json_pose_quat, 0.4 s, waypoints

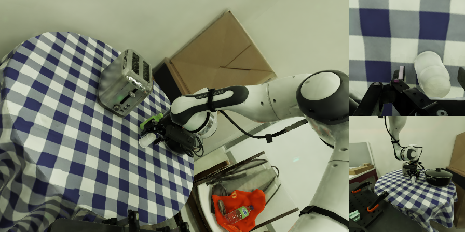R 571 -87 38, -1 0 -100, 7 100 0, 75. Camera 3 500 601, 64 -63 -44, -16 -67 73
{"arm": {"position": [0.571, -0.087, 0.038], "rotation": [0.003, -0.033, -0.999, -0.001], "gripper": 0.075}}

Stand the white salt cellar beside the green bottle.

{"arm": {"position": [0.568, -0.086, 0.138]}}
